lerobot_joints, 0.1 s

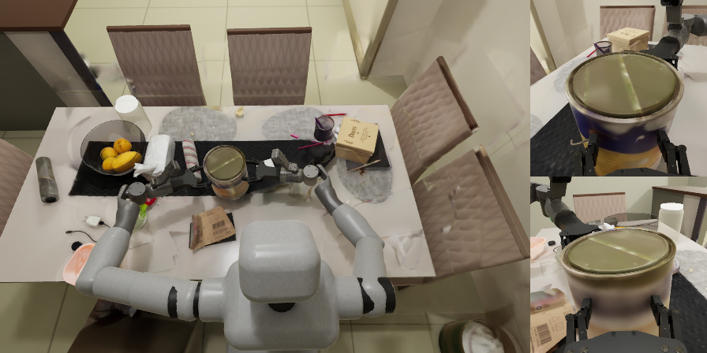R joints 41 19 -48 -65 37 -1 49, 506 96 193, 18 98 -8, 98 -18 0, 71. L joints -39 70 56 -76 -66 -11 -59, 484 258 195, 41 -88 -24, -90 -43 0, 71. Camera -87 35 1220, 48 -1 -88, -2 -100 0
{"right_j1.pos": 40.7, "right_j2.pos": 18.9, "right_j3.pos": -48.3, "right_j4.pos": -65.2, "right_j5.pos": 36.7, "right_j6.pos": -1.2, "right_j7.pos": 48.8, "right_grip.pos": 97, "left_j1.pos": -39.0, "left_j2.pos": 70.3, "left_j3.pos": 56.2, "left_j4.pos": -76.4, "left_j5.pos": -66.0, "left_j6.pos": -10.9, "left_j7.pos": -58.7, "left_grip.pos": 98}

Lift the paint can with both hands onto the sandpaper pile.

{"right_j1.pos": 39.3, "right_j2.pos": 18.2, "right_j3.pos": -49.1, "right_j4.pos": -70.9, "right_j5.pos": 36.6, "right_j6.pos": -0.5, "right_j7.pos": 47.6, "right_grip.pos": 92, "left_j1.pos": -37.5, "left_j2.pos": 72.0, "left_j3.pos": 55.8, "left_j4.pos": -80.3, "left_j5.pos": -68.0, "left_j6.pos": -13.4, "left_j7.pos": -59.4, "left_grip.pos": 91}
